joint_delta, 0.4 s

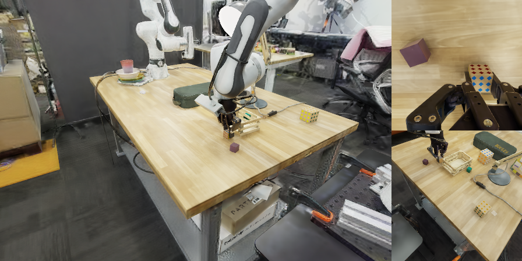R joints 15 38 -10 -120 -4 156 105, 560 22 24, -2 -14 -99, 99 -10 0, 30. Camera 16 563 460, 72 -50 -49, -58 -82 -1

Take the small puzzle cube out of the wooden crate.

R500500500500499500500531
